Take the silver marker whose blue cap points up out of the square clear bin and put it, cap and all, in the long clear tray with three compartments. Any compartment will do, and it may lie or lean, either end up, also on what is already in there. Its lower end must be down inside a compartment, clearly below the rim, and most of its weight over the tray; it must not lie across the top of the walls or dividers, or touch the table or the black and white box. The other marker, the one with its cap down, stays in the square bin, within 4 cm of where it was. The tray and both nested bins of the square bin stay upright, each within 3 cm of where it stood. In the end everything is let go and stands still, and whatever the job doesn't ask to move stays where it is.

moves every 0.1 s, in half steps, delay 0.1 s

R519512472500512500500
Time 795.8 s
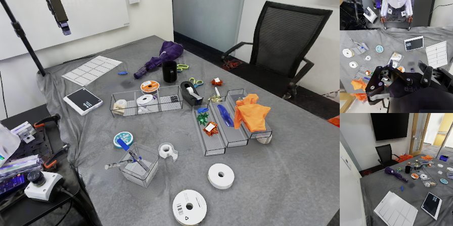C542 R408557414499600501445498583088e314474341

R535526447500524500500
R560544412500540500500
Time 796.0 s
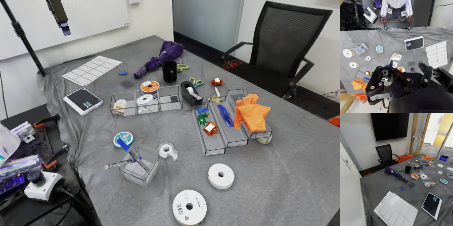C542 R408558413498600501446498584088e314474341

R579558386500550498500
R589568372498556498489
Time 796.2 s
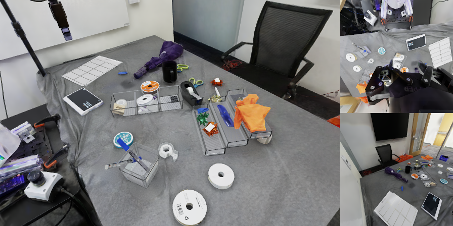C542 R412561406498600502455498589088e314474342

R591572370498558496489
R589576372498560496482
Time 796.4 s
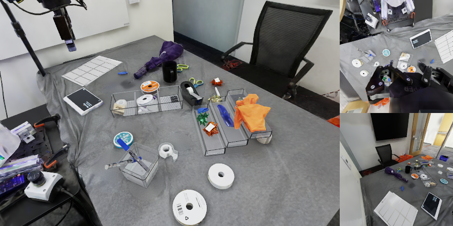C542 R418565397498600502467498595081e315474344

R589578374498560498490
R587582374496560498482
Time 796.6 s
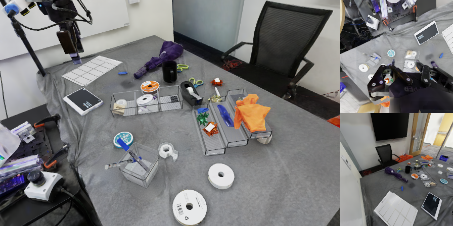C542 R426572385499600502486498599067e319473346

R589584374496560498490
R589590376496562498483
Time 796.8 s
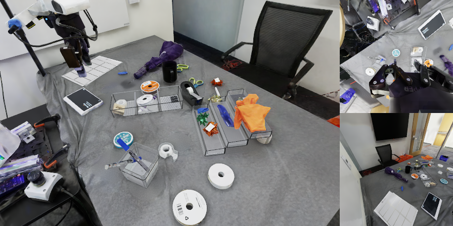C542 R432578375500600502501498600057e323471349

R589596378496562500491
R585596386496558500489
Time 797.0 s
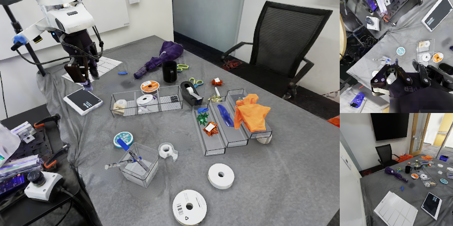C542 R436583368500600502512498599051e328471350

R583594394496556500500
R574590410496550502500
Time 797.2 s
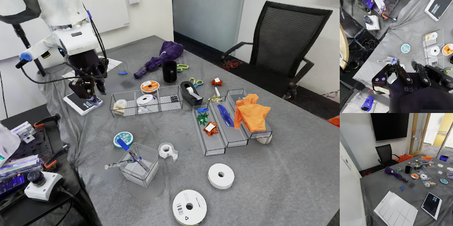C542 R441590360500600502526498596045e336470352

R568584426496546502500
R558576443498540500500
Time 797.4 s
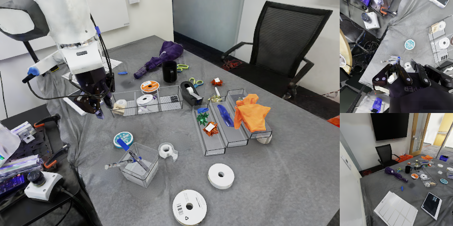C542 R446598352500600500540500592043e346471353

R549568457498534500500
R537544473500524500500
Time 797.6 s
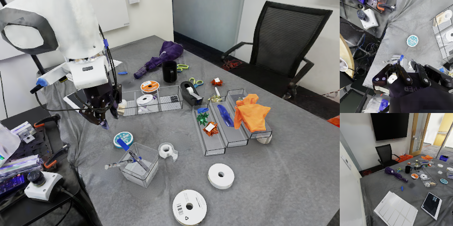C542 R449604348500600500548501588043e352472354

R526522485500514500500
R520506493500508498500
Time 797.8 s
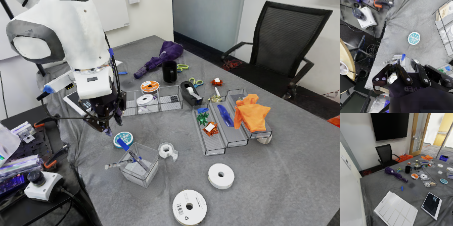C542 R450607347499600499551501586043e356472355

R514498494500506496500
R512496496502506496500
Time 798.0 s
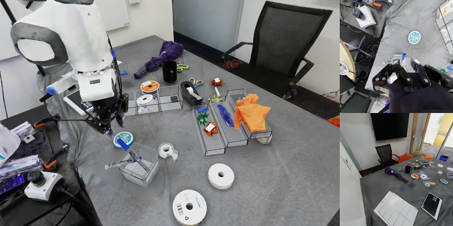C542 R451607347499600499551501586043e357473355

R510496496502506498500
R506496496
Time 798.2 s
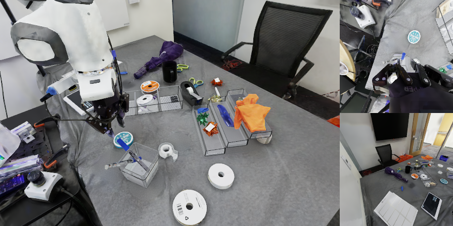C542 R452607347499600500552501585043e357473355

R504498496
hold
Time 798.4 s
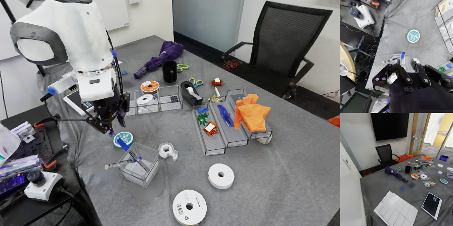C542 R452607346500600500553500585043e357473355

hold
hold
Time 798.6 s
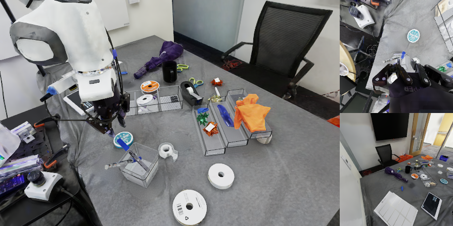C542 R452607346500600500553500584043e357473355

hold
R500532502
R498556504
R498564504
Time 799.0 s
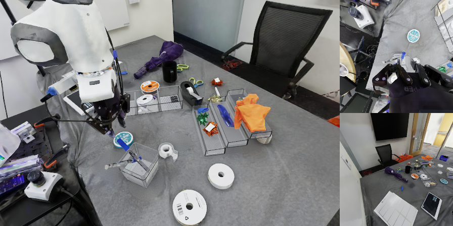C542 R452608346500600500554500584043e358473355

R496570504
R496564506
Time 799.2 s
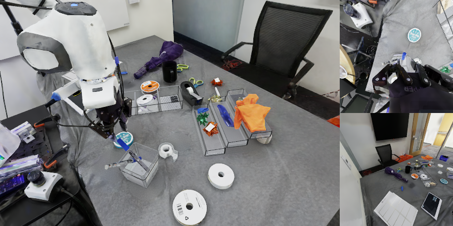C542 R453613346499600500555500583043e362474356

R496554508500492498500
R496540510500492498500
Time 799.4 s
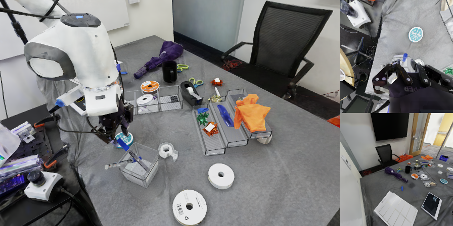C542 R453617346499600500556501583043e365475357

R494532510500492498500
R494526510500492498500
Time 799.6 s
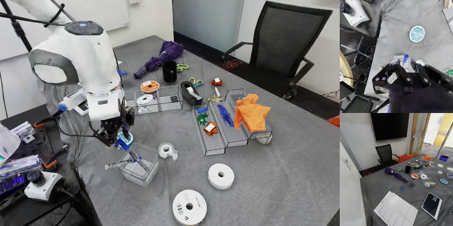C542 R453621346499600499556501583043e368477358

R494522510502492498500
R494522510502492498500
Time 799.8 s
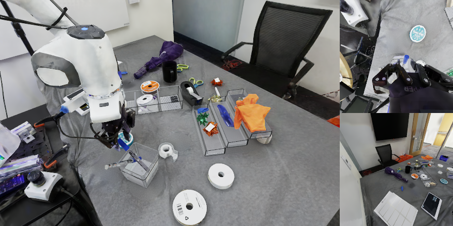C542 R453623346499600499556501583043e370477358

R492516510502492498500
R492516508502492498500
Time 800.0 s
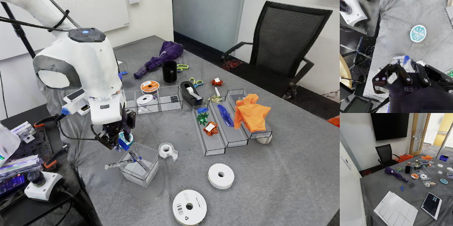C542 R453624346499600499556501583043e371478358

R492518508502492498500
R494516508502492498500
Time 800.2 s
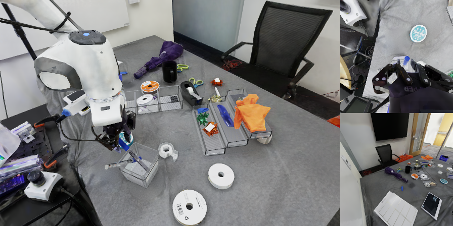C542 R453625346499600499556501583043e371478358

R492512508500492498492
R492506508500494498492
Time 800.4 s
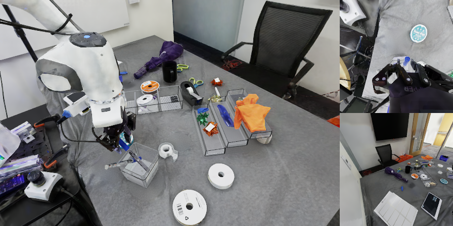C542 R453626346499600499556501583043e372478359

R494502508500494498494
R492500508502494498500
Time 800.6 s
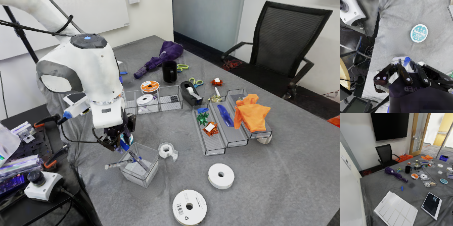C542 R453627346499600499555501583035e373479359

R492500508502494498500
R492500508502494498500
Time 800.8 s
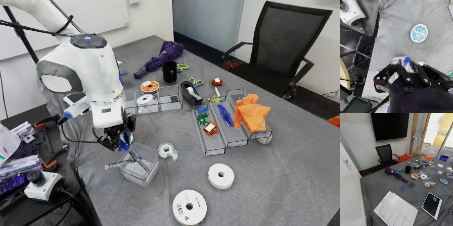C542 R453627346500600499555501583035e373479359

R492498504
R494496502
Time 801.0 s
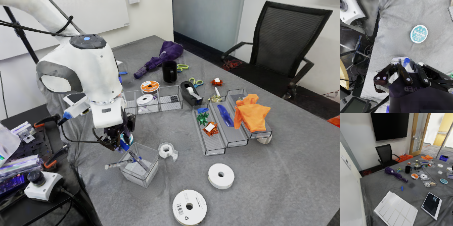C542 R453627347500600499554501584035e373479359

R496494500
R498494500
